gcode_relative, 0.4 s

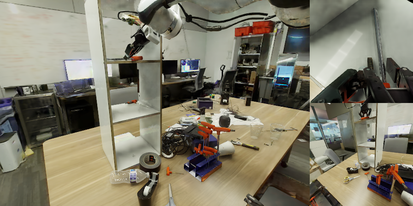R 827 66 631, 69 32 -65, 52 -84 14, 23. Camera 75 429 627, 78 -55 -29, -58 -81 -1

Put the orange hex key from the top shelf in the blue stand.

G91 G1 X1.0 Y-0.3 Z-0.7 A0.0 B-0.2 C0.0 S23.1
